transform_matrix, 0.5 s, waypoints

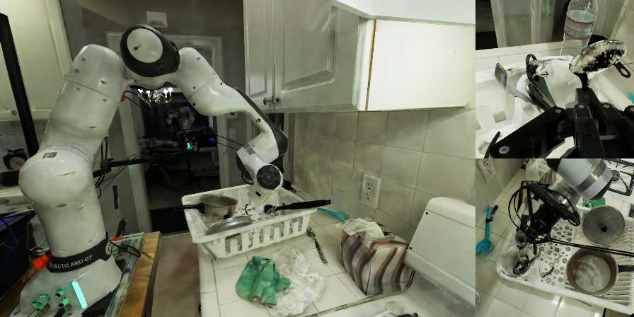R 622 240 138, 37 84 -41, 93 -35 11, 7. Camera 292 -521 457, 24 94 -23, 97 -25 -4
matrix: 0.055 0.929 0.365 0.622 0.422 -0.353 0.835 0.240 0.905 0.108 -0.411 0.138; gripper: 0.007

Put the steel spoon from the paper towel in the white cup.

matrix: 0.056 0.930 0.363 0.621 0.425 -0.352 0.834 0.238 0.903 0.108 -0.415 0.139; gripper: 0.042
